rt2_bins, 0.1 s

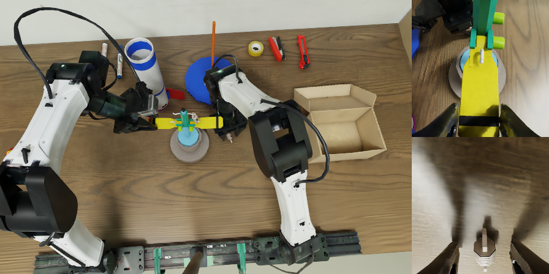R 352 -117 15, -26 -7 -96, 25 -97 1, 39. L 341 98 186, -8 -70 -71, -100 6 6, 29. Camera 54 -25 835, 34 -2 -94, -7 -100 0

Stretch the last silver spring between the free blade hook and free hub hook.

0 128 128 127 128 128 128 255 128 128 128 128 128 128 206
